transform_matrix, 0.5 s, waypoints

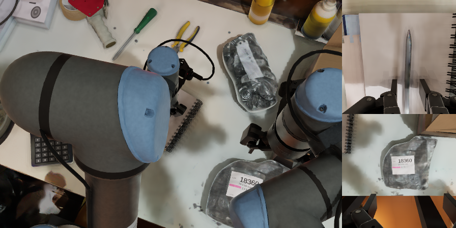R 339 -109 370, 0 0 -100, 1 -100 0, 87. L 481 184 46, 0 0 -100, -21 -98 0, 31. Camera 70 14 1135, 35 13 -93, 35 -94 0
right matrix: 1.000 0.008 0.001 0.339 0.008 -1.000 -0.001 -0.109 0.001 0.001 -1.000 0.370; gripper: 0.087
left matrix: 0.979 -0.205 0.001 0.481 -0.205 -0.979 -0.004 0.184 0.002 0.004 -1.000 0.046; gripper: 0.031

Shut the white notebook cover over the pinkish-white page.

right matrix: 1.000 -0.002 0.002 0.339 -0.002 -1.000 0.003 -0.109 0.002 -0.003 -1.000 0.370
left matrix: 0.980 -0.197 0.003 0.481 -0.197 -0.980 -0.005 0.184 0.003 0.004 -1.000 0.100; gripper: 0.045
